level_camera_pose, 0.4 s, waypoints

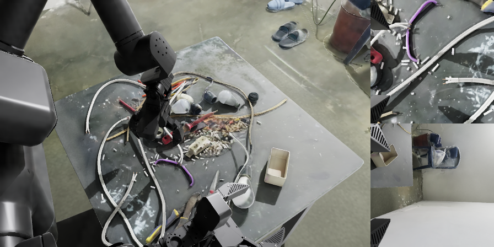R 188 665 303, 80 29 52, 54 2 -84, 108. L -80 837 594, 0 100 0, -96 0 27, 107. Camera 897, 1 78 63, 100 -1 0
R547666326580529552554502416108 L480709399500600500404500527107

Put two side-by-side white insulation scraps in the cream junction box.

L480711398500600500404500527089
